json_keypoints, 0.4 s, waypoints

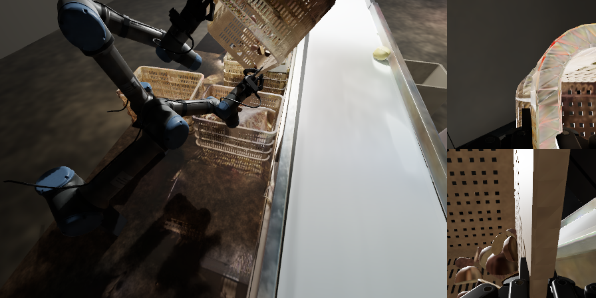R 577 526 557, 42 86 28, 77 -18 -60, 14. L 376 394 913, 62 34 70, 78 -19 -60, 14. Camera 670 -434 1122, -18 59 -79, 95 30 0
{"right": {"points": [526.0, 422.9, 523.7, 563.7, 529.5, 567.4, 589.9, 523.2, 546.9]}, "left": {"points": [301.3, 352.7, 828.6, 389.3, 390.4, 903.0, 363.1, 396.8, 923.1]}}

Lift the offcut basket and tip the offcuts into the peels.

{"right": {"points": [549.8, 367.1, 551.7, 594.8, 448.9, 627.8, 611.8, 446.8, 617.4]}, "left": {"points": [265.9, 240.2, 784.5, 336.9, 241.7, 881.8, 319.6, 243.9, 892.2]}}
